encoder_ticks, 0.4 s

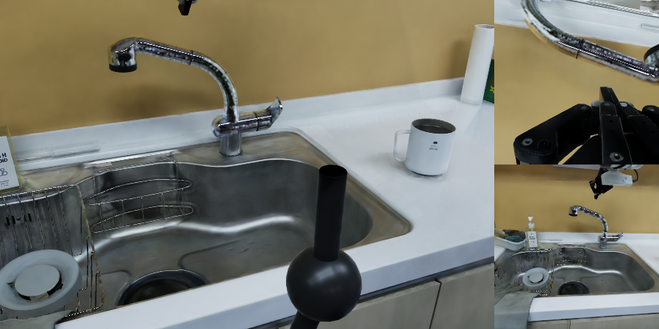R joints 22 26 -12 -78 4 143 1, 825 172 619, 62 9 -78, -15 99 0, 0. Camera -45 417 742, 82 -35 -45, -39 -92 0
2296,2345,1907,1163,2099,3680,2057,0

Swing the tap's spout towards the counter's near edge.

2258,2511,1930,1346,2134,3678,2028,0
